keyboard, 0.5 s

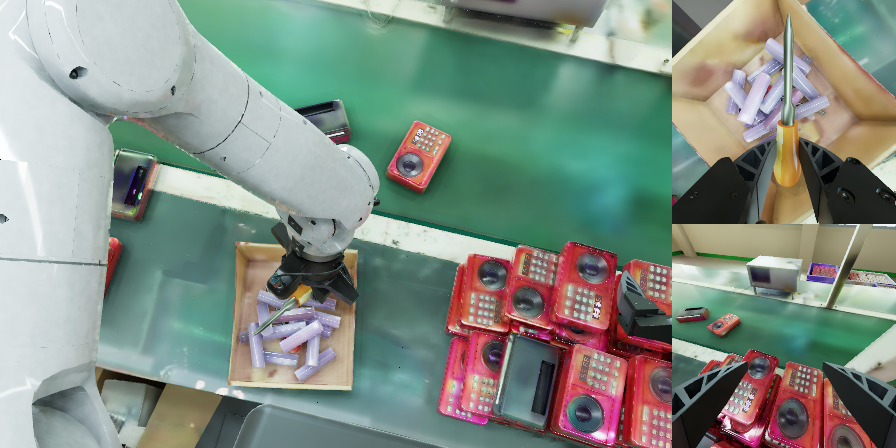R 400 678 187, -1 59 81, 100 -2 2, 89. L -41 827 219, -13 98 -15, -73 1 69, 28. Camera 885, 0 93 36, 100 0 0

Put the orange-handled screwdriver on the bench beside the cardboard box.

L> a30 r55 w2 x28
